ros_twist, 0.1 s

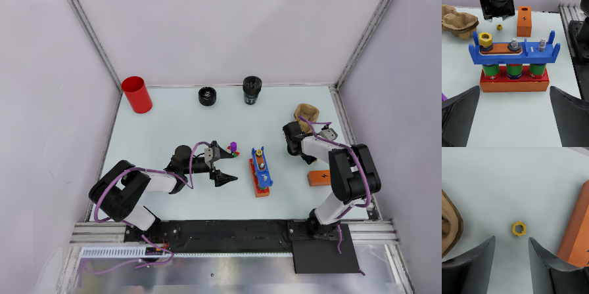R 313 -347 61, 33 -74 -59, -91 -41 0, 42. L 210 0 153, 11 -99 -4, -99 -11 1, 87. Camera -183 30 969, 51 1 -86, 0 -100 -2

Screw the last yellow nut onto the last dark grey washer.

right_twist: {linear: {x: 0.010, y: -0.011, z: -0.011}, angular: {x: -0.02, y: 0.00, z: -0.07}}
right_gripper: {position: 0.043}
left_twist: {linear: {x: 0.000, y: 0.000, z: 0.000}, angular: {x: 0.00, y: 0.00, z: 0.00}}
left_gripper: {position: 0.088}
